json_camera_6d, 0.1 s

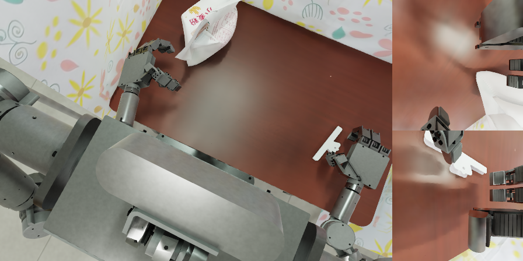R 495 63 881, 0 -10 99, -86 51 6, 64, tips -59 -55 143, -76 -128 142, -53 -148 141, -6 -90 64. L -90 -187 864, 72 25 65, -25 -78 57, 124, tips -62 49 146, -92 188 127, -71 214 122, -11 105 33. Camera 932, 0 -17 -99
{"right": {"position": [0.495, 0.063, 0.881], "rotation": [0.510, 0.856, 0.087, -0.860, 0.507, 0.055], "gripper": 0.064, "thumb": [-0.059, -0.055, 0.143], "index": [-0.076, -0.128, 0.142], "middle": [-0.053, -0.148, 0.141], "ring": [-0.006, -0.090, 0.064]}, "left": {"position": [-0.090, -0.187, 0.864], "rotation": [-0.647, 0.575, 0.500, -0.249, -0.780, 0.575], "gripper": 0.124, "thumb": [-0.062, 0.049, 0.146], "index": [-0.092, 0.188, 0.127], "middle": [-0.071, 0.214, 0.122], "ring": [-0.011, 0.105, 0.033]}}

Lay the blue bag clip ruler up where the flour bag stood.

{"right": {"position": [0.495, 0.063, 0.882], "rotation": [0.506, 0.858, 0.092, -0.863, 0.503, 0.053], "gripper": 0.066, "thumb": [-0.059, -0.056, 0.143], "index": [-0.076, -0.128, 0.142], "middle": [-0.053, -0.148, 0.141], "ring": [-0.006, -0.090, 0.063]}, "left": {"position": [-0.090, -0.187, 0.864], "rotation": [-0.648, 0.575, 0.500, -0.249, -0.780, 0.575], "gripper": 0.124, "thumb": [-0.061, 0.050, 0.146], "index": [-0.093, 0.189, 0.127], "middle": [-0.070, 0.214, 0.122], "ring": [-0.011, 0.105, 0.032]}}
